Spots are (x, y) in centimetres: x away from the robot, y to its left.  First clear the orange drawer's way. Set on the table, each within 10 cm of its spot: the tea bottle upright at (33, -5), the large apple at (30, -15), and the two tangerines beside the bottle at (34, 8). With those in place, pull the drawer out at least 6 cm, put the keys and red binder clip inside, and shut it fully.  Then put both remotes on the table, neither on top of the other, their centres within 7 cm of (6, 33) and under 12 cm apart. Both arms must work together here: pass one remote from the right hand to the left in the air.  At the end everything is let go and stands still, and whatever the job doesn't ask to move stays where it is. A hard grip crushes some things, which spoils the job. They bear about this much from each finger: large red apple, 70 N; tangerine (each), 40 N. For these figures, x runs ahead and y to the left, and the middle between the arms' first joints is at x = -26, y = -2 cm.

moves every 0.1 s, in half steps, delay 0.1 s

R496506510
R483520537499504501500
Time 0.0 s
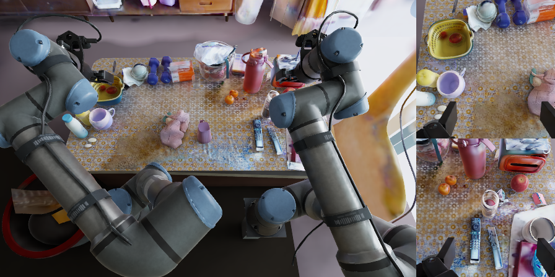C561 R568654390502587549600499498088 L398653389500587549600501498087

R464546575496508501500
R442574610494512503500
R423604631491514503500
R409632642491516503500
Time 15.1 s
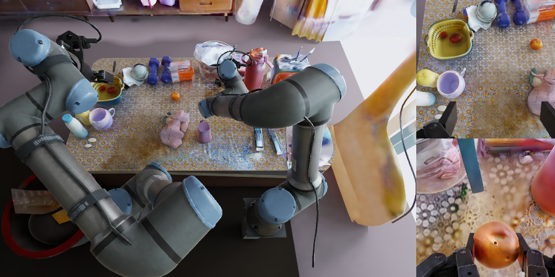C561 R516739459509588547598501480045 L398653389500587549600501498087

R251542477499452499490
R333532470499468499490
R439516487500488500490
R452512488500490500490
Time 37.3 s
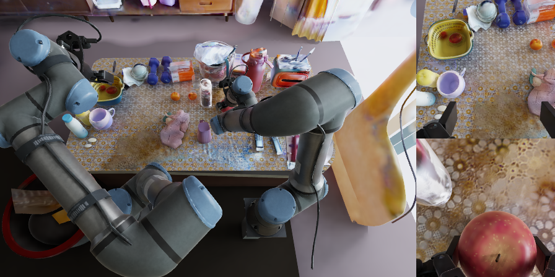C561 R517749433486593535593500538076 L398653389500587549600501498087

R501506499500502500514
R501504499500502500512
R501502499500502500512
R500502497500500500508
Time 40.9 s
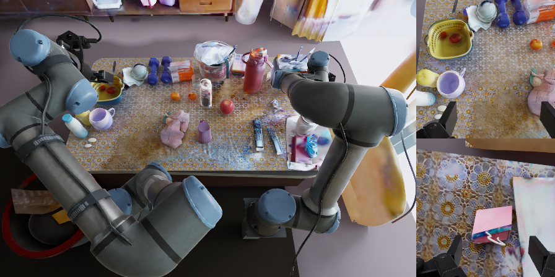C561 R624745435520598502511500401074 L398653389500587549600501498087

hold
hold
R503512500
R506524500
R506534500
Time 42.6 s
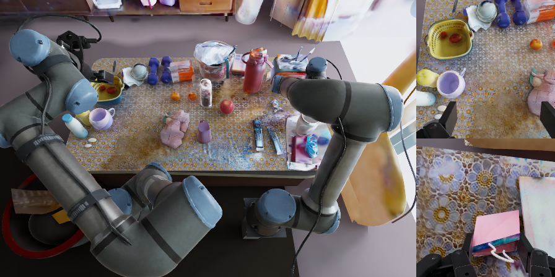C561 R625753436521598503511500401051 L398653389500587549600501498087

R500502497499500501460
hold
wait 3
R500486497
R500470497
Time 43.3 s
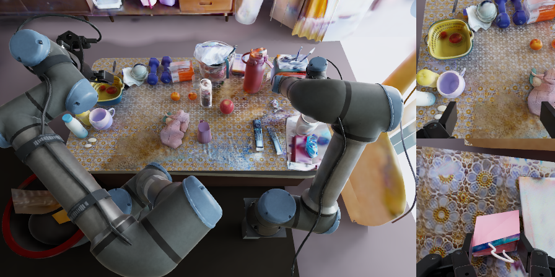C561 R625753436520598502511500401051 L398653389500587549600501498087

R500444497
R499428499501496499490
R497436494501494499490
R497450491501490499490
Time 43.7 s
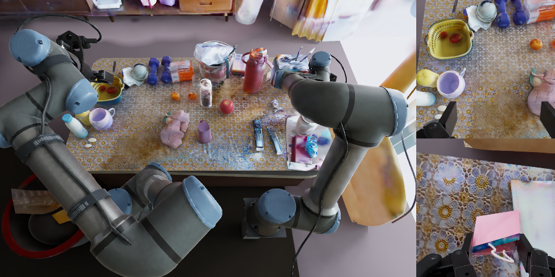C561 R625744435520598502512499401051 L398653389500587549600501498087

R497474494
R497488497
hold
hold
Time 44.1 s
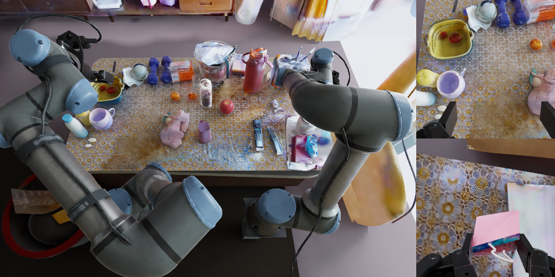C561 R625740434521598503516500401051 L398653389500587549600501498087

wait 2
R497500500499492501490
R494504500499482501490
R492508500499470504490
R489510500499464504490
R486512500499456504490
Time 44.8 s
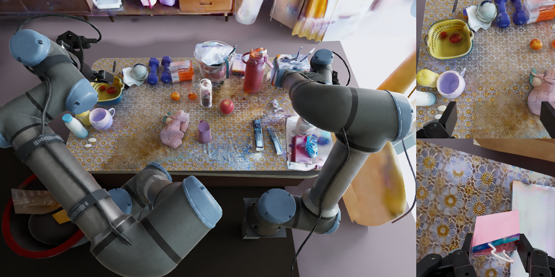C561 R623741434519598505528499404051 L398653389500587549600501498087

R484514498499450501490
R482514498500444503490
R480514497500440503490
R480512497500438503490
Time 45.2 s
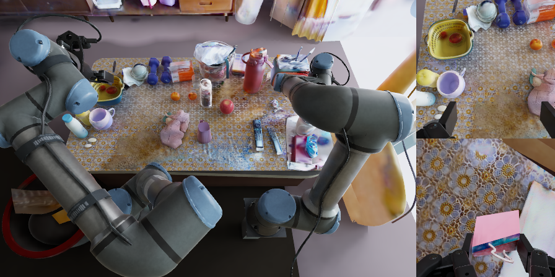C561 R620743434514599509558499418051 L398653389500587549600501498087

R483512497501440501490
R483510497503440500490
R483512497503442500490
R483510497503444497490
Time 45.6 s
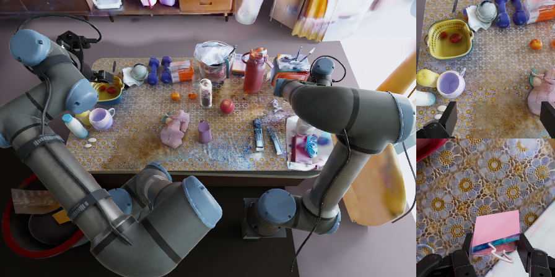C561 R616745433509599515584501446051 L398653389500587549600501498087

R484508498503450497490
R486508497504458499490
R487504498504464499490
R493504498504474499490
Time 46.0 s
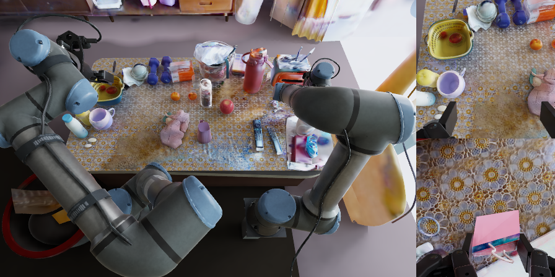C561 R613747433505598519597500475051 L398653389500587549600501498087

R497500500501484499490
R500500500500494500490
hold
hold
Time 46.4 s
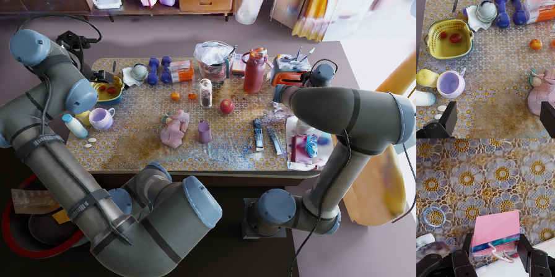C561 R612747432503598520599500484051 L398653389500587549600501498087

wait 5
R500512500
R500526500
R500530500
R500524497
R500518497
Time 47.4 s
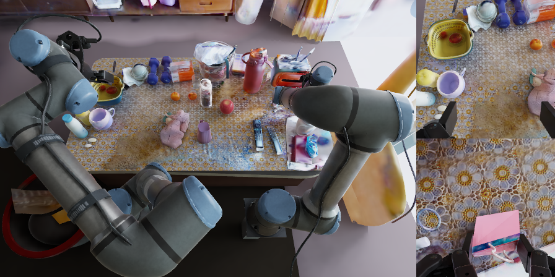C561 R612750433503598521599500484051 L398653389500587549600501498087

R500514497
R501510499
R501506499500500500520
R499504499500500500520
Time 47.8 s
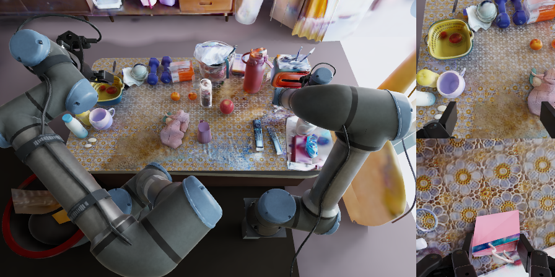C561 R613752433503598520599500484051 L398653389500587549600501498087

R499502499500500500520
R499502499500500500515
hold
hold
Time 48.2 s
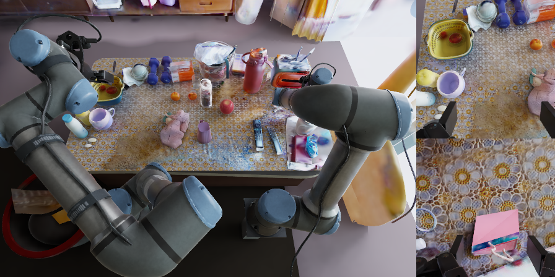C561 R613752433503598521599500484071 L398653389500587549600501498087

R499484499
R499470496
R504448507504498499460
R510436519510496499460
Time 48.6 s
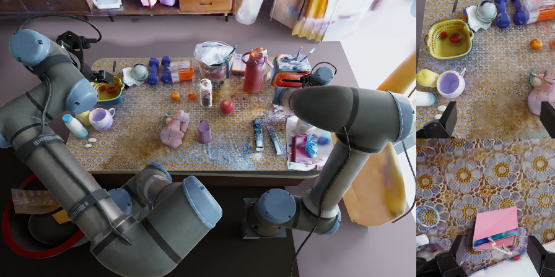C561 R613750432503598521599500484071 L398653389500587549600501498087

R512444527513496499461
R514462526511496500476
R510482519507498499491
R506492509
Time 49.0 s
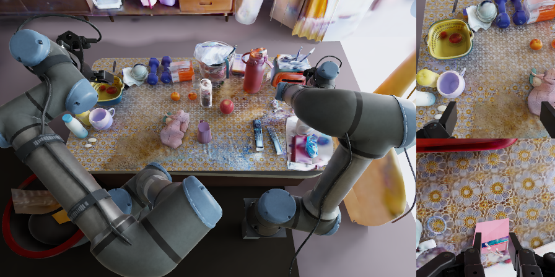C561 R614741436503596527599500487032 L398653389500587549600501498087

hold
hold
R504492513506498500500
R516472545520494500500
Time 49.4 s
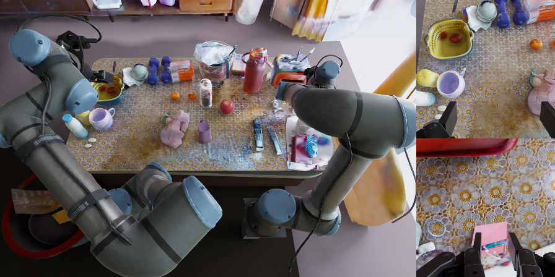C561 R615740437504596528599500487032 L398653389500587549600501498087

R532448581537488500500
R543428598545484498500
R544426588545482495500
R533442560531488495500
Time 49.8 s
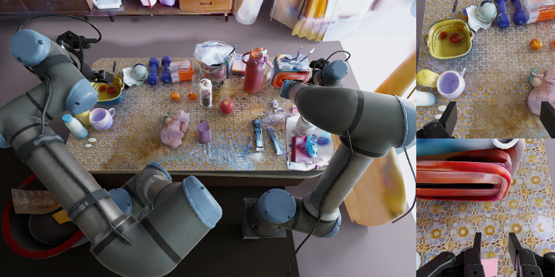C561 R620731450501587548600502495032 L398653389500587549600501498087

R518472527516494496500
R504492507
hold
hold
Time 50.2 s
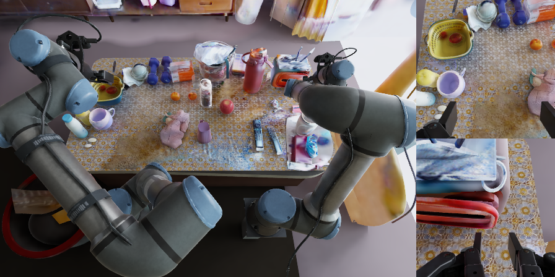C561 R623725456501582557600500499032 L398653389500587549600501498087

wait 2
R501510507
R501518516
R501522524
R501520527
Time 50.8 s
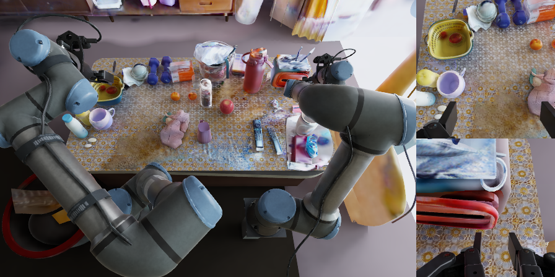C561 R623728457501582557600500499032 L398653389500587549600501498087

R501520527500500503500
R501518524
R500514517
R501510510
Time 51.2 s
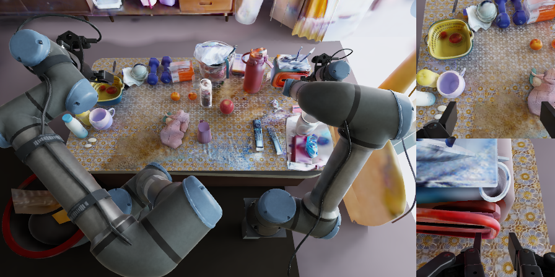C561 R623732462500582557600501499032 L398653389500587549600501498087

R500506508
R500502508
R500500506501500499468
R500498503501500499468
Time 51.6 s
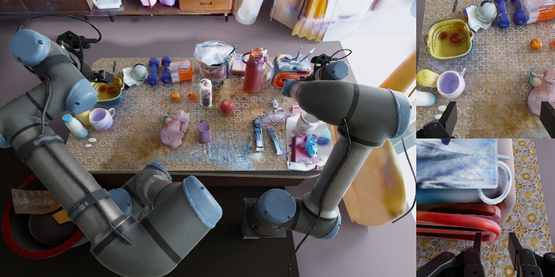C561 R624733463500582557600501499031 L398653389500587549600501498087

R499498501500500500469
R500500500500500500485
R500500500500500500490
R500500500500500500490
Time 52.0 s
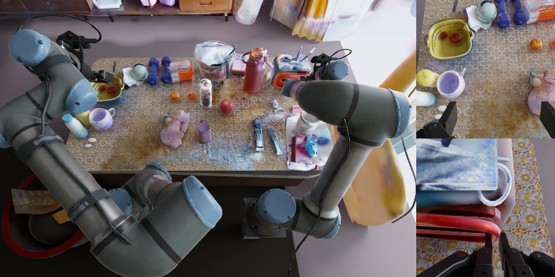C561 R624733463500582557600500499010 L398653389500587549600501498087

R500500500500500500490
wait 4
R499500496
R499500490
R499500479
R499500470
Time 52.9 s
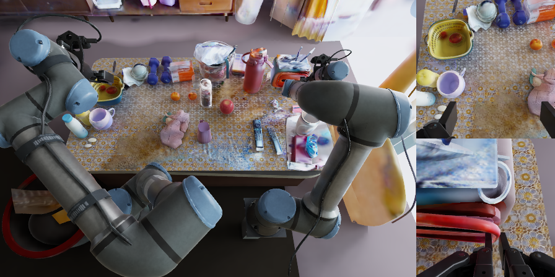C561 R623733462500582557600500499010 L398653389500587549600501498087

R500500466
R500500466
R500500466
R500500466
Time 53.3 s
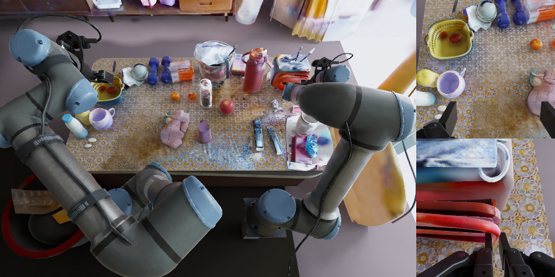C561 R623733456500582557600500499010 L398653389500587549600501498087

R500500466
R500500466
R500500466
R500498466
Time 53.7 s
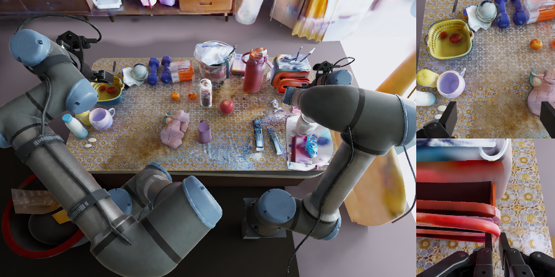C561 R623733451500582557600500499010 L398653389500587549600501498087

R500498466
R500498469
R500498477
R500498483
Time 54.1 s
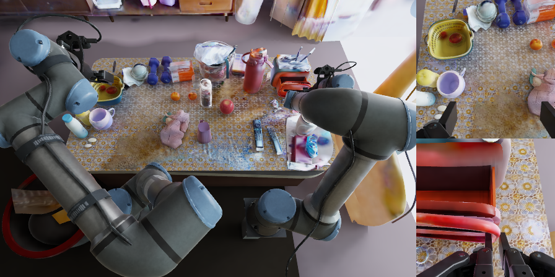C561 R623733445500582557600500499010 L398653389500587549600501498087

R500498489
R500498492
R500498497500500500520
R500498500500500500520
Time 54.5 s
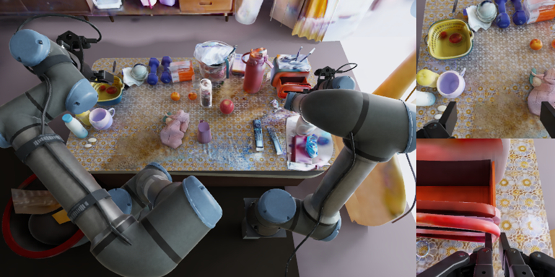C561 R623733443500582557600500499010 L398653389500587549600501498087

R500498500500500500520
R500496500500500500511
hold
hold
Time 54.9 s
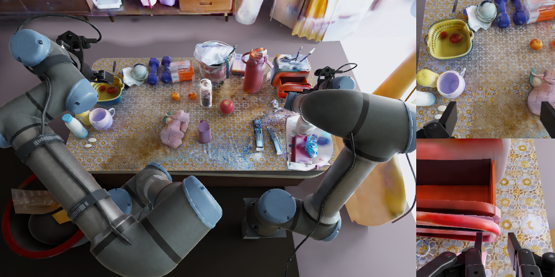C561 R623733443500582557600500499030 L398653389500587549600501498087

R502486490
R500474480
R495456458499500501530
R489448446497498500530
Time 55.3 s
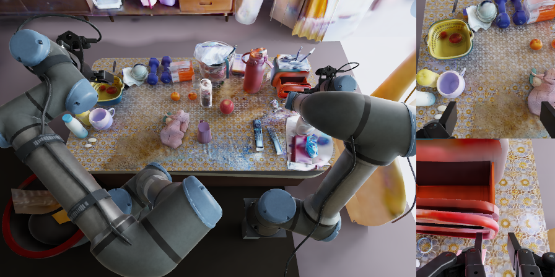C561 R623729441500582557600500499030 L398653389500587549600501498087

R477444439494496500529
R465450442490496498517
R465464456489496500500
R474476467492498500500
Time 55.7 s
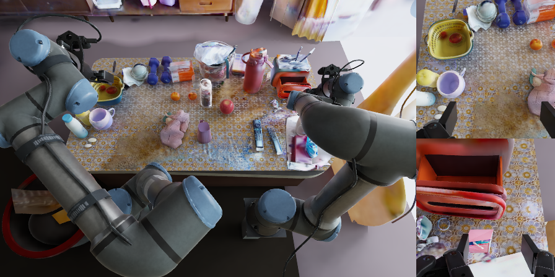C561 R619720430499584554600500501060 L398653389500587549600501498087

R487492484
R493496493
hold
hold
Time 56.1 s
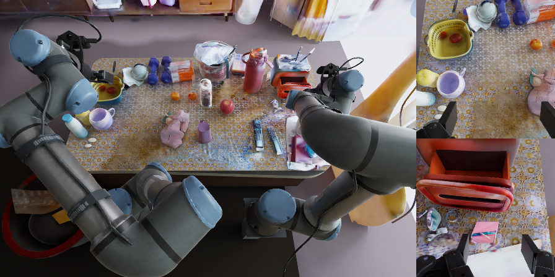C561 R616717428499586552600500502060 L398653389500587549600501498087

hold
R462536518492496500500
R376608554476490501500
R297674572460484500500
R347626549470488498500
R396586523482492496500
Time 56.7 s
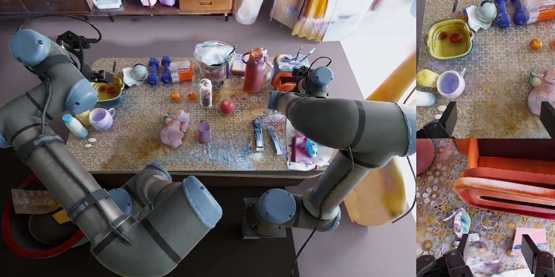C561 R593737436496593538600501508060 L398653389500587549600501498087

R462532507494498497500
R470524507
hold
hold
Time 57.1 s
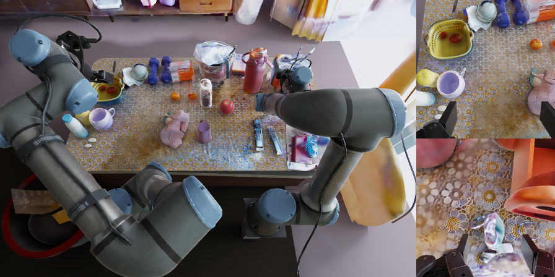C561 R584744438497594533599500510060 L398653389500587549600501498087

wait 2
R501512504
R500524508
R500532511
R500532511
R498528510
R498522507
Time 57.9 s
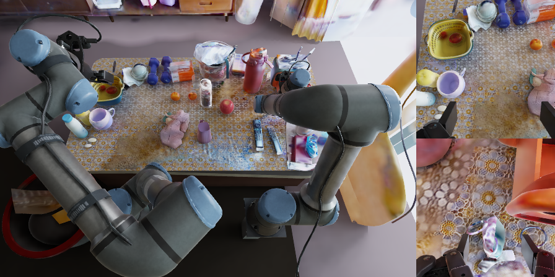C561 R585749440497594533600500510060 L398653389500587549600501498087

R500516506
R499510504
R499508504
R499504501499500501460
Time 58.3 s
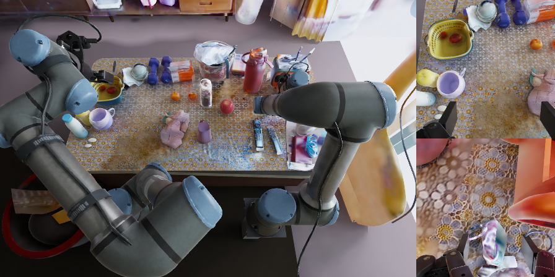C561 R585752441497594533600500510060 L398653389500587549600501498087

R499504501499500501460
R500502500499500501460
R500502500500500500460
R500502500500500500465
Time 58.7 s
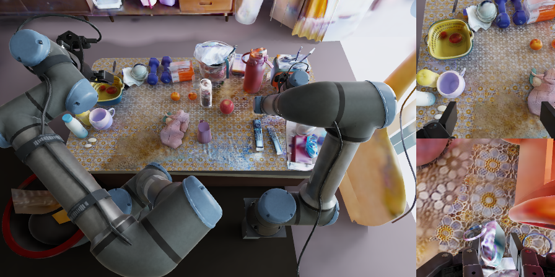C561 R584752441496595532600500510035 L398653389500587549600501498087

R500502500500500500465
R499502499500500500465
hold
hold
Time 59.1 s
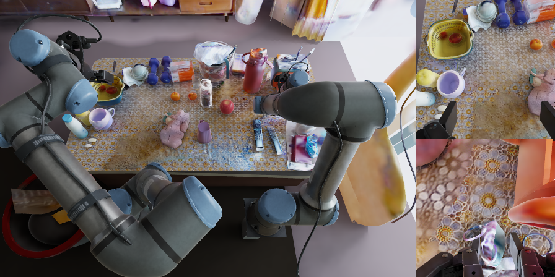C561 R585752441496595532600500510035 L398653389500587549600501498087

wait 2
R500488486
R500474472
R501442452499502499490
R499422442497504500490
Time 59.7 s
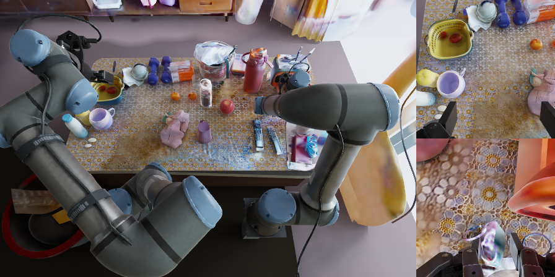C561 R585750438497595532600500510035 L398653389500587549600501498087

R499396456493516501490
R499386479487526501490
R501376499484534501490
R500376500484534501490
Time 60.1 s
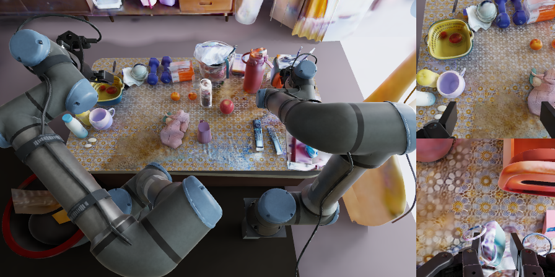C561 R585732431499597526600501498035 L398653389500587549600501498087

R500380500486532503490
R499386501486530500490
R500412500489524500490
R499436501492518500490
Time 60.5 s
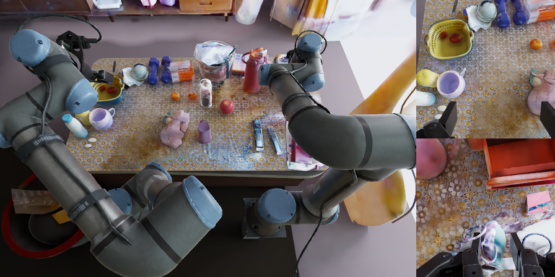C561 R585711430503599516598501478035 L398653389500587549600501498087

R500468500497508500490
R500484503
R500496500
hold
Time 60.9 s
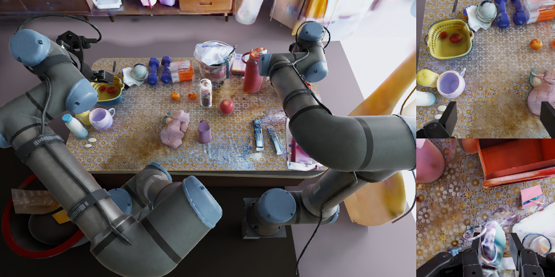C561 R585705430504599513596500473035 L398653389500587549600501498087

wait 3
R508500520
R529510570
R559526627500502500490
R581546658
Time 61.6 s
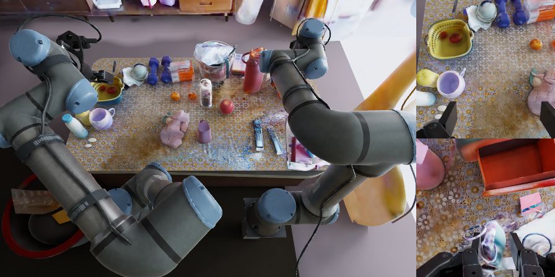C561 R588706438504599514596500473035 L398653389500587549600501498087

R586556645
R565548601
R533526546
R510508513
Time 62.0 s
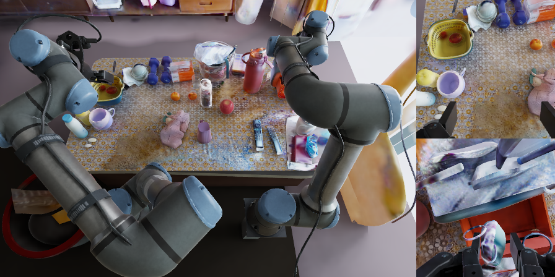C561 R601714461504599513596499472035 L398653389500587549600501498087

hold
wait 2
R501512501
R501524501
R500534500499502501490
